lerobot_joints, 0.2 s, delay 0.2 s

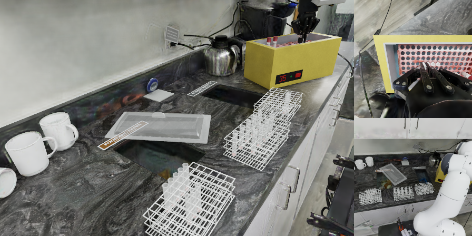R joints -22 30 -22 -88 13 115 -25, 537 -436 156, -1 0 -100, 38 93 0, 12. Camera 105 671 414, 66 -57 -49, -68 -73 -7
{"j1.pos": -21.8, "j2.pos": 30.4, "j3.pos": -22.0, "j4.pos": -87.6, "j5.pos": 13.2, "j6.pos": 115.4, "j7.pos": -25.5, "grip.pos": 13}

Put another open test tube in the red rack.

{"j1.pos": -21.9, "j2.pos": 31.0, "j3.pos": -22.1, "j4.pos": -86.4, "j5.pos": 13.3, "j6.pos": 114.9, "j7.pos": -25.5, "grip.pos": 0}
